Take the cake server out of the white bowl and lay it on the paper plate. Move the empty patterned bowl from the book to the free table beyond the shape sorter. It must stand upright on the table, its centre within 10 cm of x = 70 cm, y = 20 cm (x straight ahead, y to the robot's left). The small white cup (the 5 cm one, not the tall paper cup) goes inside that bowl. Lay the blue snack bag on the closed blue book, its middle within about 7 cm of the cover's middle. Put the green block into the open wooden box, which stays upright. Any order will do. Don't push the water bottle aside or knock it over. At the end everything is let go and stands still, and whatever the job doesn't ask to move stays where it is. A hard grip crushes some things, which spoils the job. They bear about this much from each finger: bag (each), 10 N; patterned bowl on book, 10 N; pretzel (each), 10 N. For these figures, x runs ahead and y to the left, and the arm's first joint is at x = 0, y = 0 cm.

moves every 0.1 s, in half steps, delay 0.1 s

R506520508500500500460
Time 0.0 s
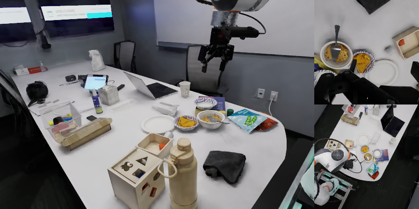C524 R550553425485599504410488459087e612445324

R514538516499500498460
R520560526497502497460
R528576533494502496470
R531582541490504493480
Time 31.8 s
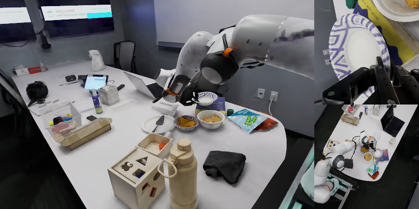C524 R554624506569568526437574476012e553525391

hold
hold
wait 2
R496478500
R493456499
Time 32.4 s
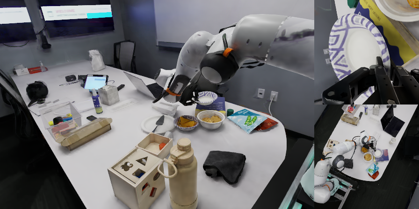C524 R554623507569567526437574476012e553525391

R468448488
R448448477
R429464464497498499500
R419482457
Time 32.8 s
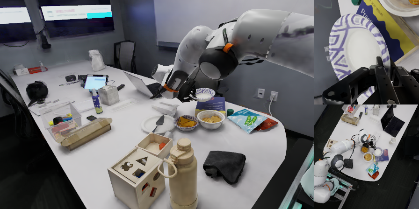C524 R549616506568567528437574476012e551522389

R415498453496496500500
R414508455496494500500
R415510457495492502500
R416510459495492504500
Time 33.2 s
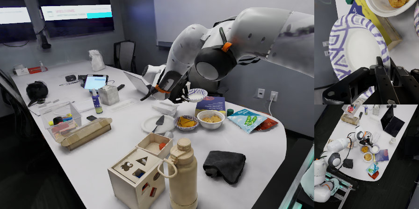C524 R535615500567567531439574471012e547520385

R418510458495490504500
R418508458495486504500
R418508458495484504500
R417508456494482505500
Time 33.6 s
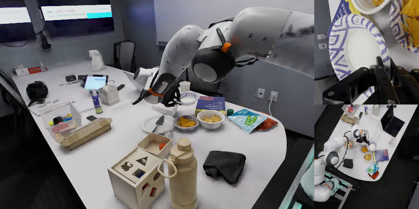C524 R522616493564569535440573466012e543520381

R420510453494482505500
R423510451494482505500
R425510450494482505500
R424510449494482505500
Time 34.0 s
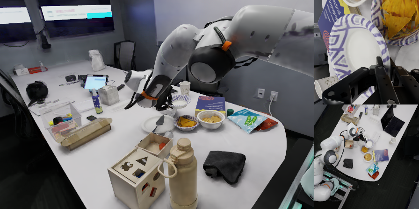C524 R508618486558571540443570457012e539519376

R426510448494482505500
R428510447494482505500
R428510447494482505500
R430510446494482505500
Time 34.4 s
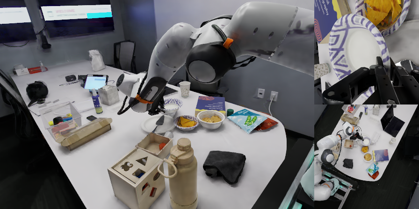C524 R497619479553573544447569451012e537517372

R429508444494482505500
R429508444494482505500
R431508443494482505500
R431508443494482505500
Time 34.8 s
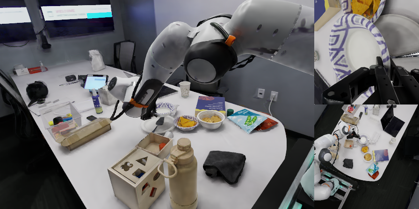C524 R485620470546575547451566443012e534516367

R433508444494482505500
R433508444494482505500
R433508444494482505500
R434508442494482505500
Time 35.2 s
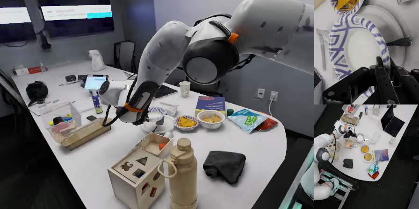C524 R472622459538577550457563436012e532515362

R434508442494482505500
R436508441494482505500
R436508441494482505500
R438508440495482504500
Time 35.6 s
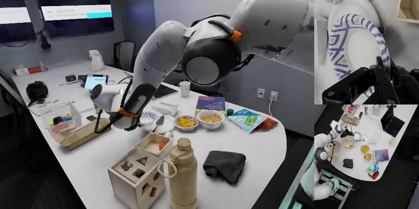C524 R461624449531580552463561430012e530515358

R438510440495484504500
R440512439495484504500
R441516441495484504500
R441520443495486504500
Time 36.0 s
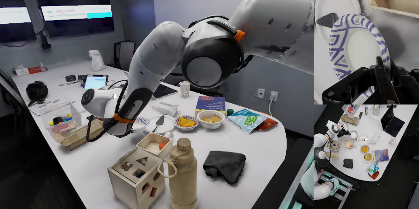C524 R452625440525581553468559426012e529515355

R442532445495488504500
R445540450497492503500
R456536471
R462544484501498502500
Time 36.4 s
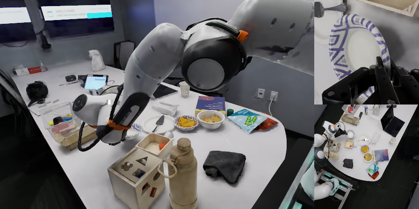C524 R444628428520583553473556422012e527517351

R468548492
R472550495501500502500
R474546496
R480542500
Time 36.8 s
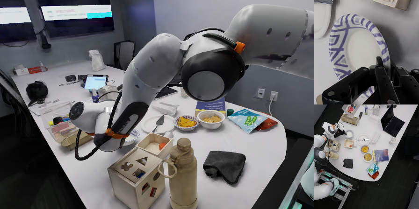C524 R441633425518583553475556421012e527522351

R485536505
R490532507
R492530506500506500500
R493530508500508500500
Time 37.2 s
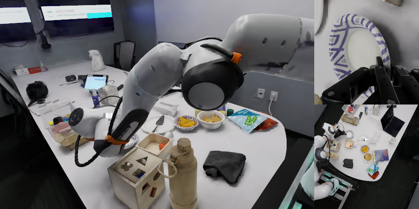C524 R439637424518583554476556421012e527527350

R493528508499508503500
R493526510499508503500
R496524511499508503500
R498520510497508503500
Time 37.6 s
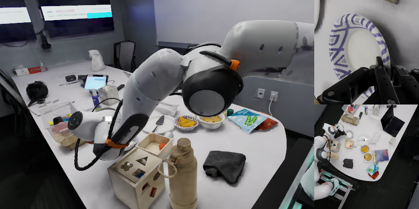C524 R439639424518582554477557421012e527530350

R499516512497508503500
R499514512497508503500
R499512512497508503500
R498512510497508503500
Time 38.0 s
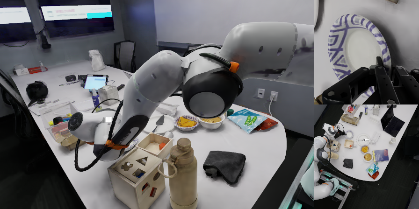C524 R439640424518582554477557421012e527531351

R494510507497508503500
R486500504498504505500
R500500500500500500500
R500500500
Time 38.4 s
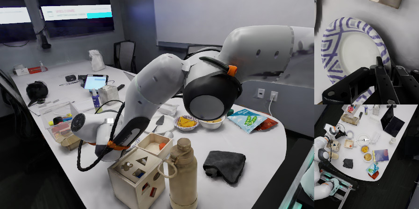C524 R441643425520582553475557421012e527533352

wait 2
R500496500
R500492500
R500490500
R500488500
R500488500500500500512
R500488500500500500512
R499490498500500500509
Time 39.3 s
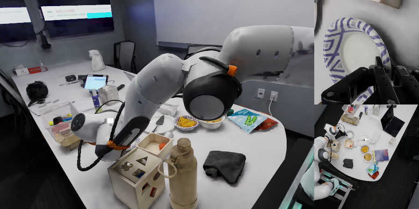C524 R442642426521582553475557422019e527533352

R498494490
R498496490
R496494491
R496494491
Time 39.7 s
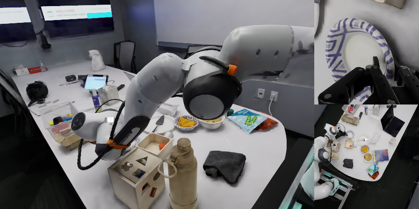C524 R442642427521582553475557422024e527533352

R496494491
R496494491
R496494491
R494470483
R491446475
R498406481501502502500
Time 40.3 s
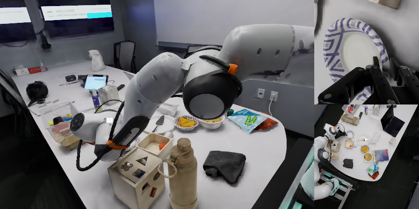C524 R441641424521582553476557421024e527531351

R507374490500506504500
R531376519499522507500
R552394542497534512500
R563426553497546517500
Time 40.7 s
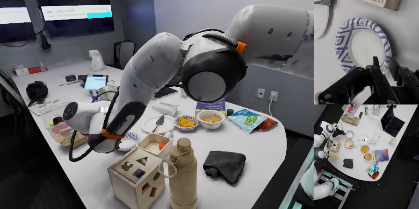C524 R440628422520583552472555422024e527520350

R567450557496552520500
R564466555496556520540
R558472551496556521540
R554472548496556521540
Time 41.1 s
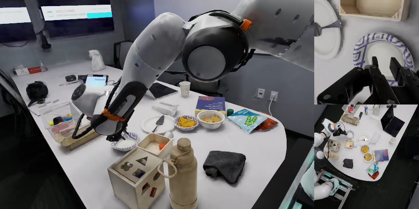C524 R449622428525587543450549429031e529511353

R553472544496556521536
R555470543496556521526
R555472543496556521517
R556472543496558521507
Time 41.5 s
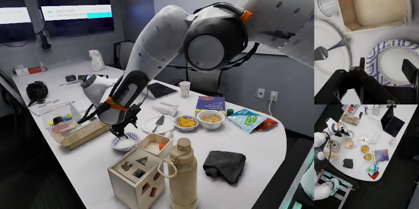C524 R457622433527591533429541443068e531507357

R556474541497558523500
R557478540499556522500
R557480538499556522500
R556482536499556522500
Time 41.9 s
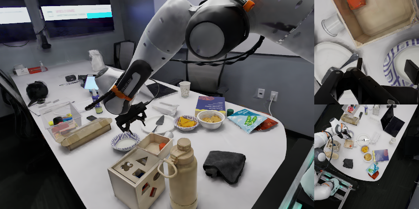C524 R465621437526594523413533463071e535502361

R556482536498556525500
R558482535498556525500
R561482534498556525500
R562484531499556522500
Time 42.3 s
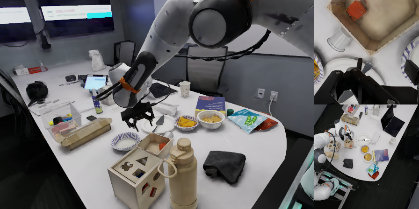C524 R473621439521597513404523486071e538497364

R561486528499558522500
R560488526499558522500
R559488524499558522500
R561492523497556523500
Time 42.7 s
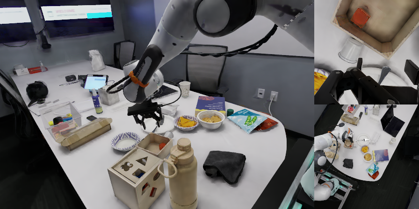C524 R483623441514599505402513514071e542491367

R563494522497556523500
R564500520498550521500
R558502516499544518500
R548502514500536515500
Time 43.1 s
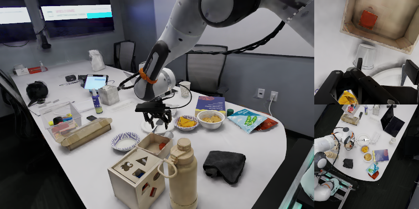C524 R492626441507600500406506534071e546487369

R531496515501528513500
R521496517502520510500
R514496520503514507500
R508498523503512507500
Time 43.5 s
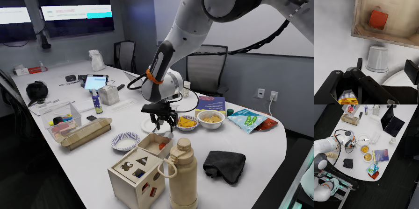C524 R498629440503600498410504544071e548486370

R507500525503512507500
R506500528505510506500
R507502530505510506500
R505504531505510506500
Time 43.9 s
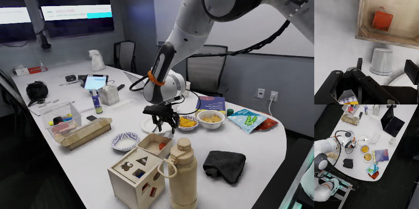C524 R499631439503600498411503545071e548486370

R503502531504508505500
R500498533504508505500
R499496536504508505500
R497496537504508505500
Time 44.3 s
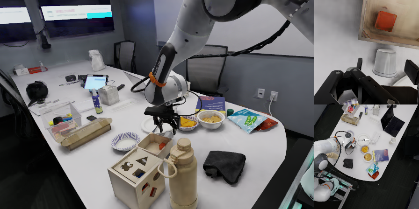C524 R501632438503600498411503546071e549486371

R496496535504508505500
R496496535504508505500
R494496531504506505500
R494498525502504504500
R491500515
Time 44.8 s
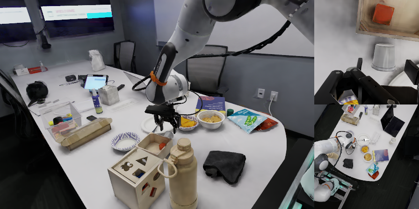C524 R501631442501600500412501548071e549486372

R493502508
R496504500
R497504497
hold
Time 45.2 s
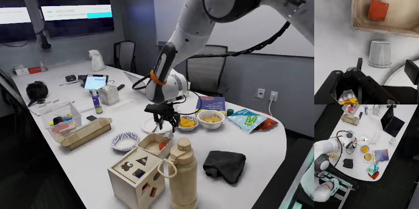C524 R500631443500600500413500548071e549487372

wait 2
R504496498
R504498498
R504498498
R504498498
R504498498
R504498498
R504498498
R502496499
R502496499
R503496501
R503496501
hold
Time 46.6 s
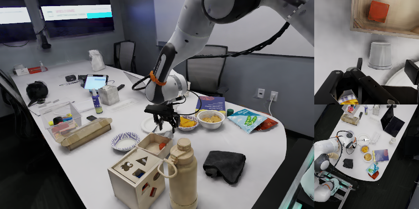C524 R500632443500600500413500549071e549487373

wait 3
R498508495
R496518491
R496540491
R497562493
R498568495
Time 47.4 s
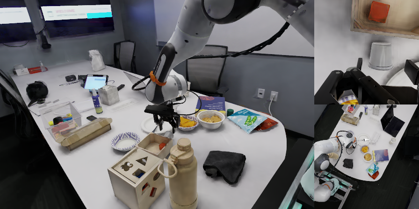C524 R500632442501600499413501549071e549487373

R493568503
R488552508
R485538511506500504500
R485526511504500505500
